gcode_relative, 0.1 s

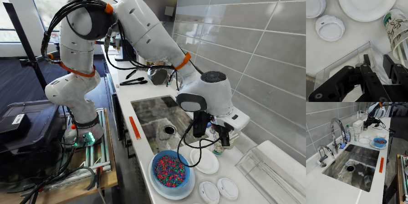R 576 -409 193, 43 -19 -89, 59 80 12, 28. Camera 123 -609 634, 33 75 -57, 93 -36 7

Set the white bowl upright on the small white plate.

G91 G1 X-10.3 Y-10.4 Z-2.1 A1.4 B0.3 C-0.7 S27.9
